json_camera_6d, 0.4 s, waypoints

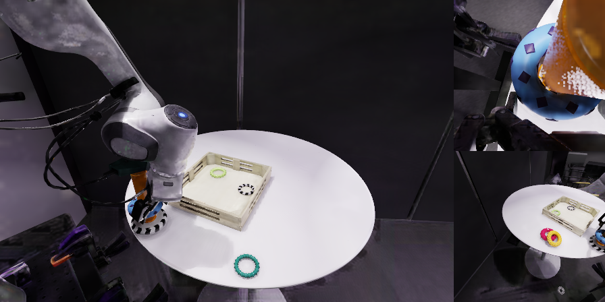R -211 175 656, -36 71 60, 50 -40 77, 87. Camera 528, -1 -88 -48
{"arm": {"position": [-0.211, 0.175, 0.656], "rotation": [-0.789, -0.577, 0.209, 0.497, -0.401, 0.769], "gripper": 0.087}}

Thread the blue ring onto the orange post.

{"arm": {"position": [-0.208, 0.194, 0.665], "rotation": [-0.807, -0.555, 0.200, 0.479, -0.418, 0.772], "gripper": 0.076}}
